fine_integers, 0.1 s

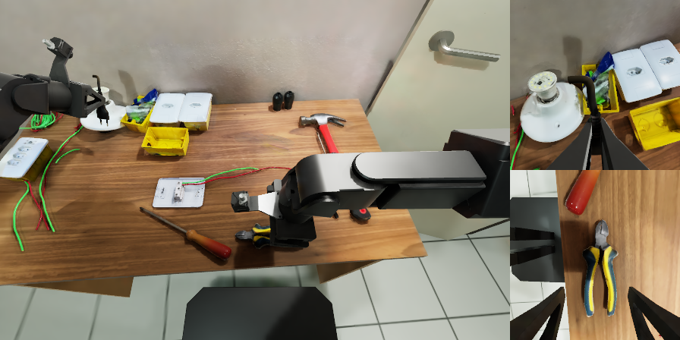R 356 -19 89, -4 29 -96, 100 2 -4, 63. L 643 391 154, 69 -21 -69, -31 -95 -2, 8. Base. Camera 215 22 525, 53 0 -85, 0 -100 0
35600,-1874,8863,-20340,-20632,-2572,6337,64267,39072,15411,27573,-4407,11862,782,0,0,0

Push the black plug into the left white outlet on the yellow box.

35609,-1950,8908,-20404,-20634,-2540,6387,66364,35539,16648,26541,-2652,15136,0,0,0,0
